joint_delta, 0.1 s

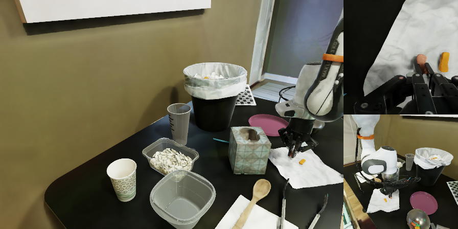R joints -25 27 -2 -155 -10 182 -97, 342 -153 29, 0 0 -100, -99 17 0, 11. Camera 221 604 543, 63 -62 -46, -72 -69 -4

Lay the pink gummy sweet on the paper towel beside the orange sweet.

R508511495501501510502492
